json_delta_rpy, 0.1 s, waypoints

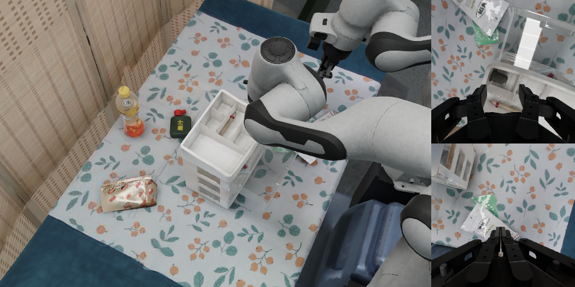R 324 -262 276, 16 3 -99, 16 -99 0, 1. L 437 -68 274, 11 -14 -98, -18 97 -16, 48. Camera 264 610 1327, 20 -46 -87, -92 -39 0

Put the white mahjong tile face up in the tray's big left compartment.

{"right": {"position": {"x": -0.4, "y": -0.1, "z": -0.2}, "rotation": {"roll": 0.0, "pitch": 0.1, "yaw": -0.4}, "grip": 0.00}, "left": {"position": {"x": -38.0, "y": 38.2, "z": 0.0}, "rotation": {"roll": 3.5, "pitch": -7.8, "yaw": -2.9}, "grip": 0.67}}
